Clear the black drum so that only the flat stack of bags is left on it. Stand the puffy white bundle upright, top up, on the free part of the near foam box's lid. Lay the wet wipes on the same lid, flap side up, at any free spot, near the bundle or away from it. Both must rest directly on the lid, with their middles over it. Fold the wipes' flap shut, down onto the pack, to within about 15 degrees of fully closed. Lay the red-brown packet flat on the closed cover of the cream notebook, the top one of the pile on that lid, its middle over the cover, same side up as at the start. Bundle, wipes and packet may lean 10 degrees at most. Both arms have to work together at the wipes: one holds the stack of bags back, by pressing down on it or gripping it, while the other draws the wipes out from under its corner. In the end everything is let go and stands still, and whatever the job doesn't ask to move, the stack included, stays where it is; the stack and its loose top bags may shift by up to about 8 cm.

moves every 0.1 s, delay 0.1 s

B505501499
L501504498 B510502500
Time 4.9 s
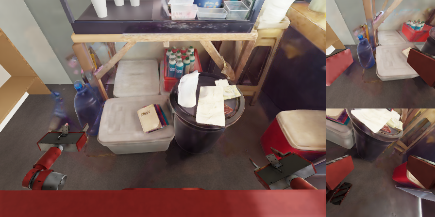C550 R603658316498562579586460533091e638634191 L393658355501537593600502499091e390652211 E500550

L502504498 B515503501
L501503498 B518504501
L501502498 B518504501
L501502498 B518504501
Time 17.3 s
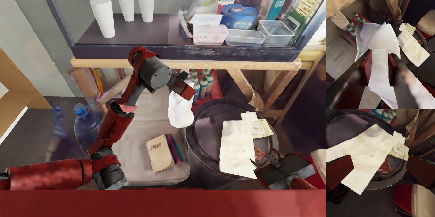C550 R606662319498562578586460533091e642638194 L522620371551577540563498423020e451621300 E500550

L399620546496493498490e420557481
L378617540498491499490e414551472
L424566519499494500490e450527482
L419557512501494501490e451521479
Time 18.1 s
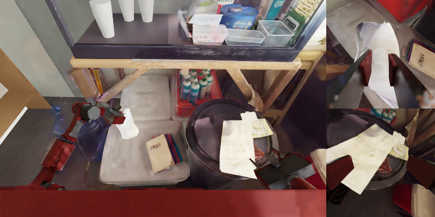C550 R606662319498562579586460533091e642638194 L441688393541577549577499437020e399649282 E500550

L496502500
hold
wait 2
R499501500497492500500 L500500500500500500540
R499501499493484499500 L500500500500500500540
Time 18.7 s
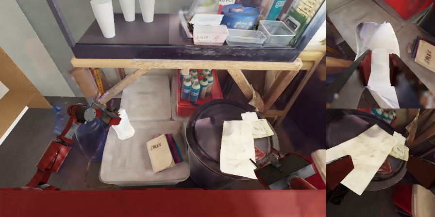C550 R606662319496563578585461535091e645637195 L437689393540577550578500437029e396650280 E500550

R502500500492482498500 L500500500500500500540
R501500500493483499500 L500500500500500500531
R501500500493483499500 L500500500500500500519
R500499500492482499500
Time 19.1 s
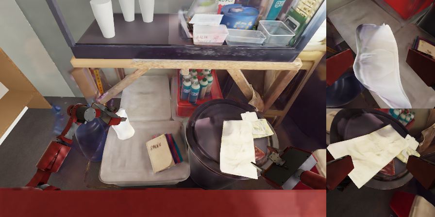C550 R605662319478571567572466560091e664628206 L437689393540577550578500437090e396650280 E500550

R501499501492482499500
R501499500493483499500
R501500500493483499500
R500499500493483499500
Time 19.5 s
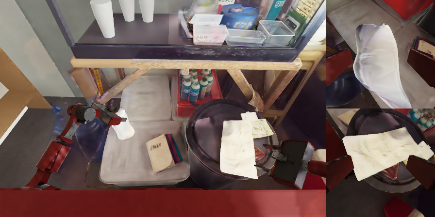C550 R605662318463578550552473581091e676620219 L437689393540577550578500437092e396650280 E500550

R500499500493483499500
R500499501493483499500
R500499501493483500500
R500499501492483500500
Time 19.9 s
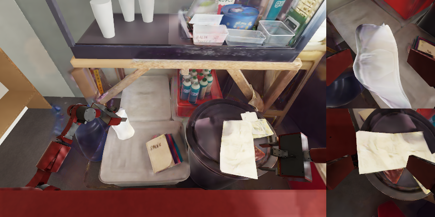C550 R605663318454584529528483594091e678620231 L437689393540577550578500437092e396649280 E500550

R500499501496491500500
R499498502
hold
hold
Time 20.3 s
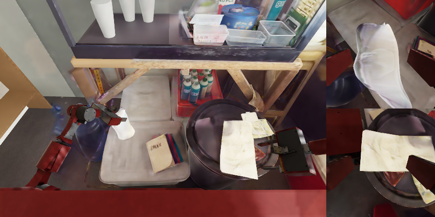C550 R606662318451585519517488598091e677622238 L437689393540577550578500437092e396649280 E500550

hold
L500490500
L500480500
L505469498500501500500
L510461497500503499500
L523464493501507499485
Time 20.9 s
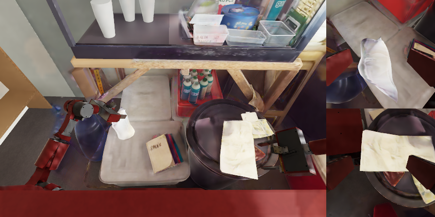C550 R606662318451585519517488598091e677622238 L439679392541577550577500436092e397648283 E500550

L535469490502510498485
L539471488501511498484
L538471488501511498487
L540470487502511498482
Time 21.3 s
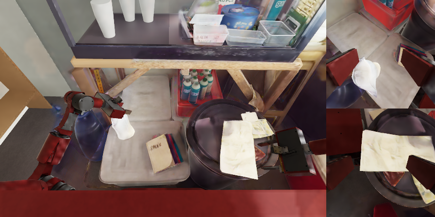C550 R606662318451585519517488598091e677622238 L453666388549575544567499426069e399646288 E500550

L543469487502512498485
L542470487501512498484
L539470488501511498487
L538471488501511498484
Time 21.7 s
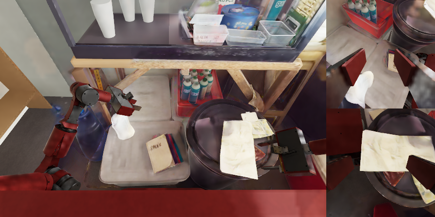C550 R606662318451585519517488598091e677622238 L471653382559573536554499416045e405642294 E500550

L539470487502511497486
L539471488502511497484
L539472488501511498487
L539470487501511498485
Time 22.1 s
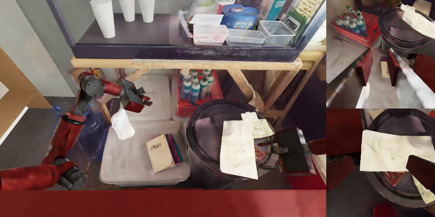C550 R606662318451585519517488598091e677622238 L487641377567569527539499408021e412637300 E500550

L539470487502511498488
L531477490501509499490
L522484493501506499493
L512491497501503499500
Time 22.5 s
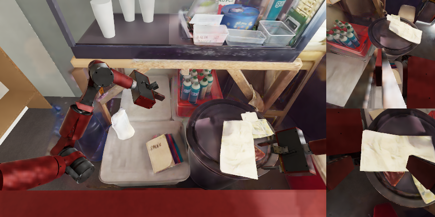C550 R606662318451585519517488598091e677622238 L502630372572567518525500403000e419630306 E500550

L502498500
hold
hold
L504502501e502500500
L513508502498499499500e508500498
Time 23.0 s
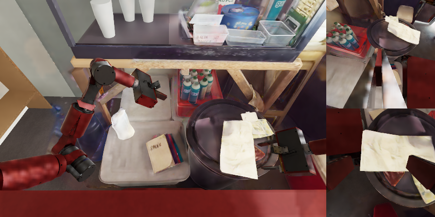C550 R606662318451585519517488598091e677622238 L504629372572567517523500403000e421629307 E500550

L526516504497498499500e515500496
L538523504496498499500e522499494
L548530503496497498500e528499492
L555535500496497499500e531499489
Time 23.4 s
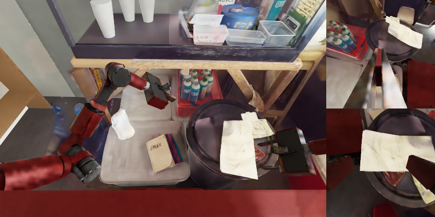C550 R606662318451585519517488598091e677622238 L517636374573567517526496403000e428628306 E500550

L561540495496497500500e535496488
L565541489497498500500e537495486
L566543483e539493484
L564540478e537491484
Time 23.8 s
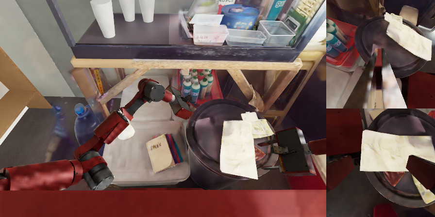C550 R606662318451585519517488598091e677622238 L543654372572567516530491405000e443626301 E500550

L562538472502501501500e537489484
L558534469503502501500e535488484
L551529468503502501500e532486485
L544521468504503501500e528487486
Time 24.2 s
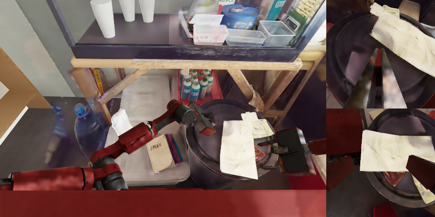C550 R605662318451585519517488598091e677622238 L568670361571568517528494404000e458621295 E500550

L538516470504504500500e524487488
L530512474503503500500e519489490
L522507479502502500500e514492492
L512503489e507496495
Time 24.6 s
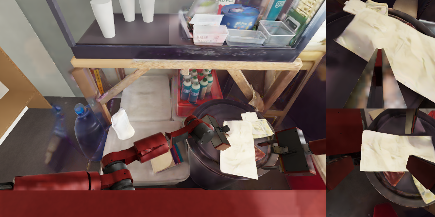C550 R605662318451585519517488598091e677622238 L583677349572567517524500403000e467616290 E500550

L504502496e503498498
hold
hold
hold
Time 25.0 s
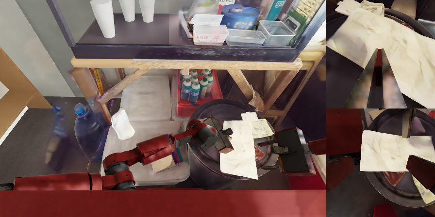C550 R605662318451585519517488598091e677622238 L585678347572567517523500403000e469615289 E500550

hold
L500501500
L500502500
L500503500
L500504500
L500504500
L500503500
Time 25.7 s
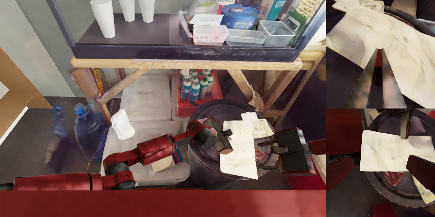C550 R605662318451585519517488598091e677622238 L585680346572568517523500403000e469615289 E500550

L500503500
L500503500
L500504500e497498506
L500503500e497498506
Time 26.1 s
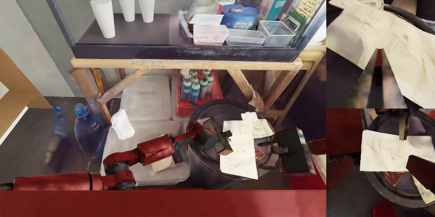C550 R605662318451585519517488598091e677622238 L586681346572567517523499403000e469615289 E500550

L501502500
L500504500
L500503501
L500504500
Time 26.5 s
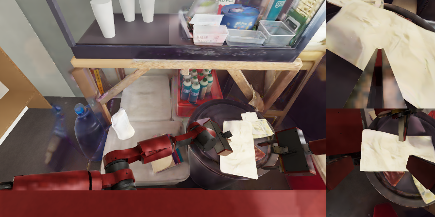C550 R605662318451585519517488598091e677622238 L586683346572567517523500403000e469613290 E500550

L500504500
L500503500
L499504500
L499504500
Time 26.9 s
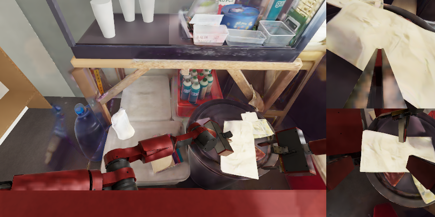C550 R605662318451585519517488598091e677622238 L587683346573567517523500403000e470612291 E500550

L500500500
L500500500
hold
hold
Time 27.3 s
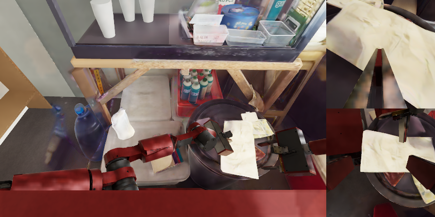C550 R605662318451585519517488598091e677622239 L587683346573567517523500403000e470612291 E500550

hold
R501493501
R501487502499499499500
R507479511498495499500
R514474519497492500500
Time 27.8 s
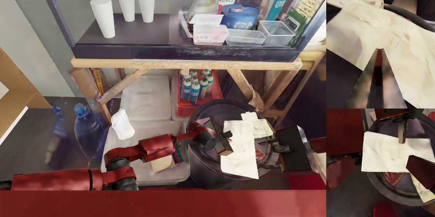C550 R606659319451586517515489598091e677622242 L587683346573567517523500403000e470611291 E500550

R513478519497493500500
R510485515498494500500
R505493508499497500500
R501498503
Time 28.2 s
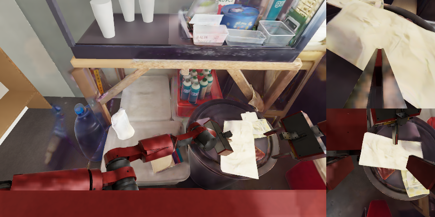C550 R611651326450586509506493600091e676621254 L586683346573567517523500403000e470611291 E500550

hold
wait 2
R501500502e500500501
R503502508e498501505
R507505516501499501500e497502509
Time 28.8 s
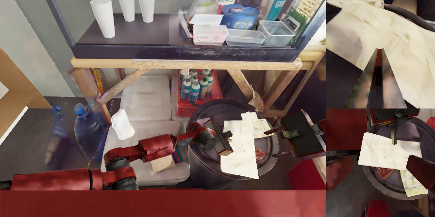C550 R612651327450586509506493600091e676621256 L586683346573567517523500403000e470611291 E500550

R511507524e495502513
R514510530e494501519
R516512534500499501500e492501523
R518514535e491500525
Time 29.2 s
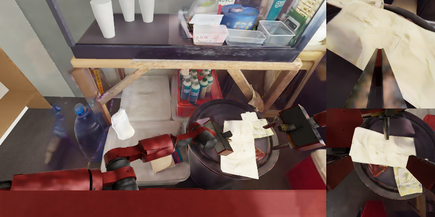C550 R617654337449585509504492600091e673622262 L586683347573567517523500403000e470611291 E500550

R519516537499498500500e490499528
R521517537e489497531
R522517535499498500500e489495530
R521518532498497500500e489493532
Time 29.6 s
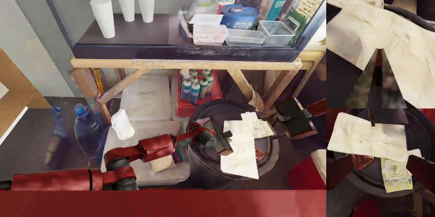C550 R626662353448585506501493600091e669621274 L586683347572567517523500403000e470611291 E500550

R521518530498496500500e488491533
R520516526498496499500e488490531
R518514522498497499500e489489529
R518512518498497499500e490488527
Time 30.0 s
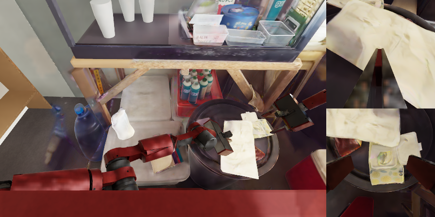C550 R635670365449586501495496600092e664617287 L586683347572567517523500403000e470611291 E500550

R517509514498497499500e490487525
R515508511498497500500e491487522
R512505508499497500500e492488519
R510502506499498499500e494490515
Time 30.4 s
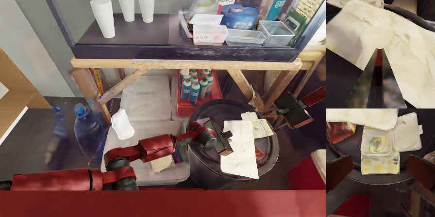C550 R642674370450586496490499599092e660612297 L586683347572567517523500403000e470611291 E500550

R507502504e495492511
R504501503499499500500e497495507
Re499497503
hold
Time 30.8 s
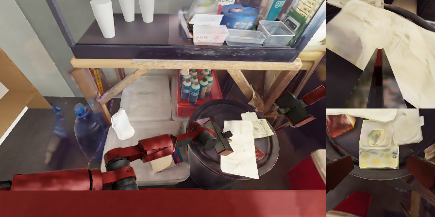C550 R645675371451587493488501599092e659610301 L586683347572567517523500403000e470611291 E500550

hold
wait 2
R497505498
R493509496
R491510495 L500501500
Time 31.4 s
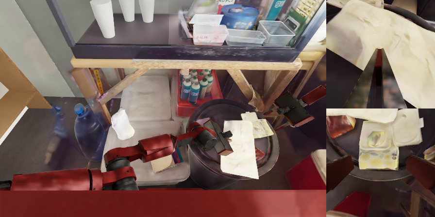C550 R644676371450587493487501599092e659610301 L586683347572567517523500403000e470611291 E500550

R493508496
R497510498
R499513499
R500514499
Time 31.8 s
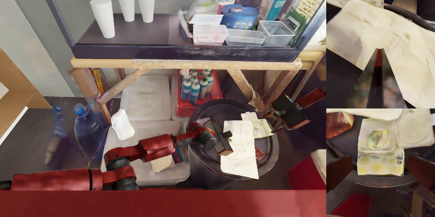C550 R642680370450587493488501599092e658613300 L586683347573567517523500403000e470611291 E500550

R500514500
R499514500
R499514500
R500509500
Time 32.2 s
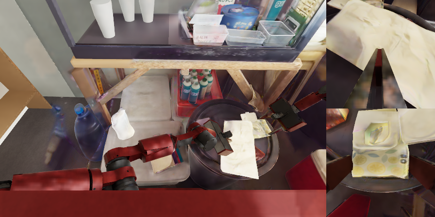C550 R642685370450586494488500599092e656614300 L586683347573567517523500403000e470611291 E500550

R500503499500499500460
R500501499500500500460e496504500
R501501500500500500460e496504499
R500501500500500500460
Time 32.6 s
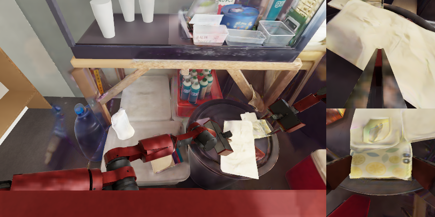C550 R641686370450586493488500599089e655614301 L586683347573567517523500403000e470611291 E500550

R500501500500500500460
R504496500501500497490
R508491500501500495490
R506495500500499497490
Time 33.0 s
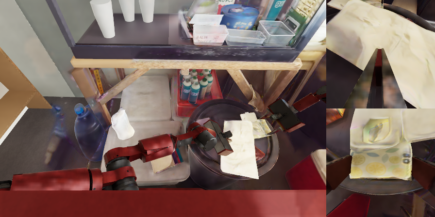C550 R642686370452587494487500599089e655615300 L586683347572567517523500403000e470611291 E500550

R508496501500499498490
R512495501
R514495502501500498490
R514495502
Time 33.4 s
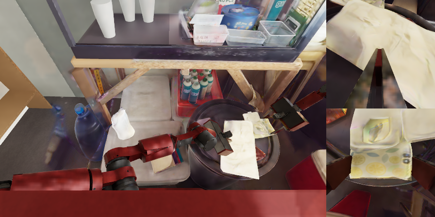C550 R646684370455589493487501599089e656613301 L586683347573567517523500403000e470611291 E500550

R513495502500500499490
R512495502500500498490
R512496502
R513497502500500501490
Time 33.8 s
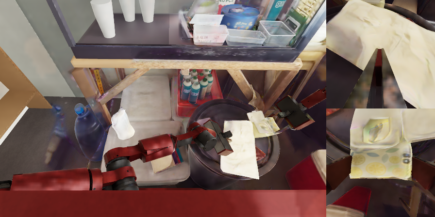C550 R651682371457590494487501599089e657610302 L586683347572567517523500403000e470611291 E500550

R511498502
R505491501 L500494500
R501484500 L500486500
R498477500 L498481500
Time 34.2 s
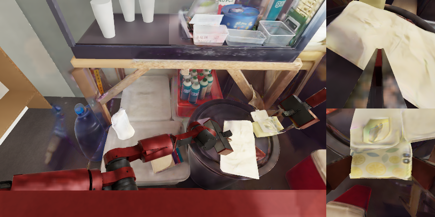C550 R655680371457590493487501599089e658607304 L586681347572567517523500403000e469613291 E500550

R498473499e501501497 L497478500
R481470496500504501490e501514486 L480474501500496499500
R465470492500509502490 L464471502501493499500
R460471488500508503490 L455476500501492500500
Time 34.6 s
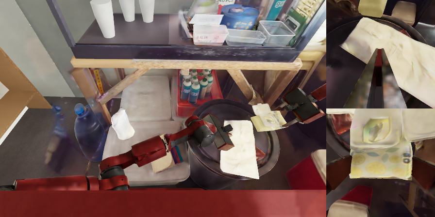C550 R649667371455589496492500600089e659610300 L580669348572566520527500404000e463623287 E500550

R459471488500508503490 L455472501500492499500
R458472488500508502490 L455472502500493499500e484526476
R458471489500509502490 L456472502501492499500e490521474
R465476491501507502490 L464478501500493499500
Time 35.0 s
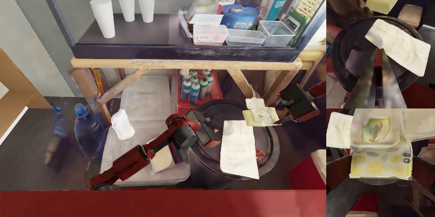C550 R632653366452588503507501600089e660617293 L561657348570565530538501408000e453636279 E500550

R472481493501505502490 L472483501500495499500
R486491496500503501490 L485491500
R496498499 L496498500e503501494
Le504500495
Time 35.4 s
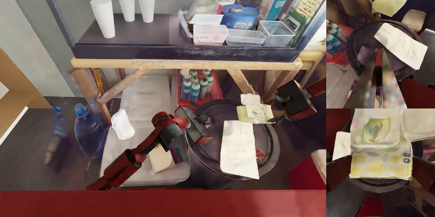C550 R622647364451587507513500599089e658621291 L551651349569564534544500410000e450640275 E500550

hold
hold
hold
L498504500e499501499
L492517500499502502500e493505499
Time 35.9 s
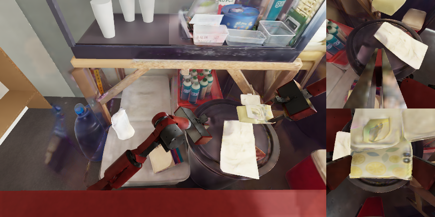C550 R622647364451587507513500599089e658621291 L551651348569564534544500410000e450641274 E500550

L482535500497504503500e487508498
L472550500495505504500e480512497
L463562498494505504500e473515496
L454568497493506503500e468517494
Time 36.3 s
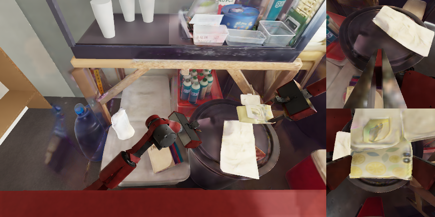C550 R622647364451587507513500599088e658621291 L542667348568569526538498408000e444644273 E500550

L443573497493506503500e463517493
L434574496493505502500e459517492
L427570496493504501500e455515491
L420565498495501499500e453513490
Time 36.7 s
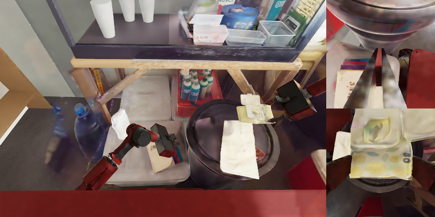C550 R622647364451587507513500599088e658621291 L517698347567573513529490405000e428651270 E500550

L416558499497499497500e451512488
L411550502498498497500e451508489
L411540505500496497500e453505489
L411531507503495497500e455503488
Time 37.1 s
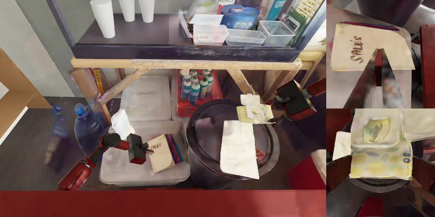C550 R622647364451587507513500599088e658621291 L481721347570570511529486405000e408655265 E500550

L411524508505494498500e457501487
L416516510506493498500e461499488
L422509511507493499500e464497490
L433504511507493500500e470497491
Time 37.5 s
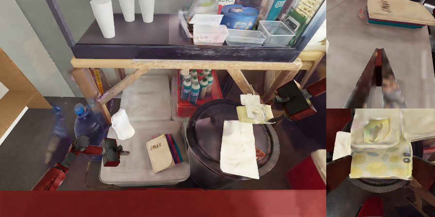C550 R622647364451587507513500599088e658621291 L444730351571567522536492407000e390656260 E500550

L444502509506494500500e477497493
L459500506504496500500e483497495
L476499503503498500500e490498497
L491500501e497500498
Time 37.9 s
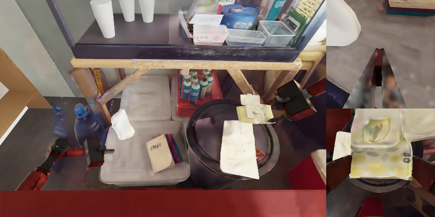C550 R622647364451587507513500599088e658621291 L423730355569564533543500410000e381654258 E500550

hold
hold
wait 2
R493503500e496502502
R475512502498500499490e486508506
